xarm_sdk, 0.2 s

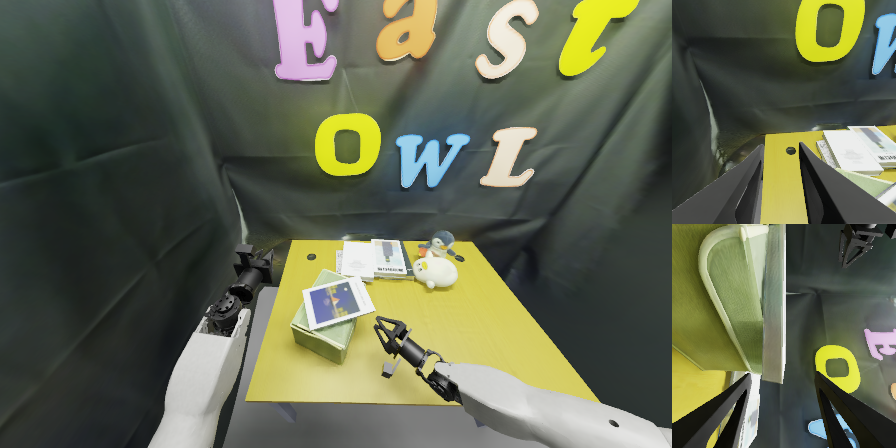R 443 -79 203, 68 73 -1, 0 1 100, 64. L 576 288 396, 99 -10 -8, -10 -99 0, 35. Base. Camera 154 59 845, 79 1 -61, 1 -100 0
right.set_servo_cartesian([443.3, -79.0, 202.9, 90.5, 0.2, 136.8])
right.set_gripper_position(602)
left.set_servo_cartesian([575.6, 288.5, 395.6, -177.9, -85.4, -8.0])
left.set_gripper_position(335)
base.move(0.0, 0.0, 0.0)

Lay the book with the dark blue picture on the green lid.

right.set_servo_cartesian([437.3, -87.6, 208.9, 90.1, 0.4, 136.8])
right.set_gripper_position(846)
left.set_servo_cartesian([575.7, 288.6, 395.6, -177.8, -85.4, -8.1])
left.set_gripper_position(339)
base.move(0.1, 0.0, 0.0)
